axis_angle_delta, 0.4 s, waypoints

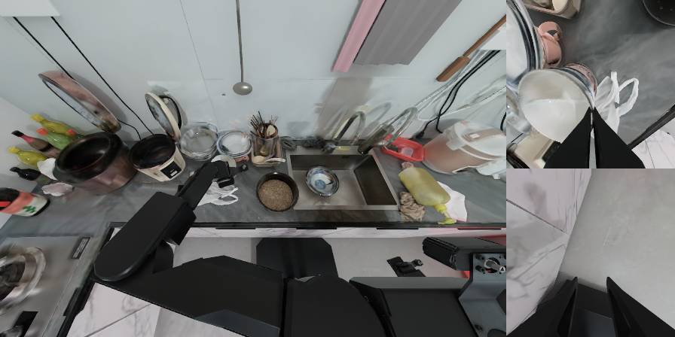R 133 -551 -321, 12 -34 -93, -94 -34 0, 43. L 519 448 147, 34 5 -94, -89 -30 -34, 3. Base. Camera 215 315 756, 50 1 -87, 0 -100 -1

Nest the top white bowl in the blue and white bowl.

right position: 0.0 0.0 0.0; rotation: 0.54 0.75 0.38 0.1; gripper: 4.4
left position: -0.3 -0.2 8.5; rotation: -0.40 -0.89 -0.21 0.7; gripper: 0.0
base: 0.0 0.0 0.0
